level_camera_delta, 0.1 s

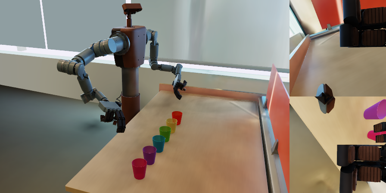R -173 674 1348, -16 99 -3, -16 1 99, 113, tips -76 -53 120, -109 -178 111, -87 -194 105, -14 -81 61, 6 -92 53. L 361 755 2214, 88 46 -3, -9 11 -99, 146, tips -81 47 121, -118 210 87, -92 222 83, -12 83 61, 8 92 53. Base. Head -31 54. Camera 842, 0 34 94, 100 0 0

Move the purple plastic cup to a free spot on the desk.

R479479512501501499503t501499500i501501500m500501500r500500500l500500500 L500500500500500500499t501500500i500500500m500500500 B500500499
